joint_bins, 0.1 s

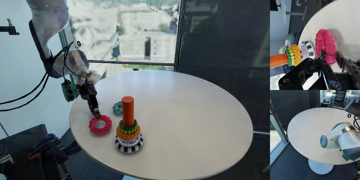R joints 9 35 25 -122 -53 94 80, 395 64 35, -13 -86 -50, 7 50 -87, 29. Camera 234 -424 432, 53 70 -48, 79 -62 -2

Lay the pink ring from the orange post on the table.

128 128 128 128 128 128 128 12
